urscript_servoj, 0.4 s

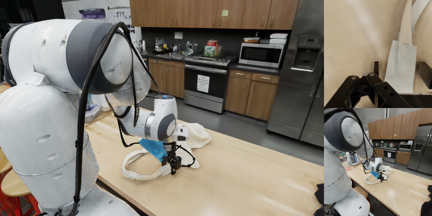R joints 2 -7 5 -155 -1 149 27, 402 47 12, -1 -2 -100, 33 94 -2, 63. Camera -125 -284 617, 75 50 -44, 54 -84 -4
servoj([0.0348, -0.1163, 0.0892, -2.7009, -0.0192, 2.5966, 0.4724])
rq_move(72)

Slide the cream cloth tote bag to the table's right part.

servoj([-0.0294, -0.1745, -0.0085, -2.7319, -0.0049, 2.5818, 0.2817])
rq_move(182)
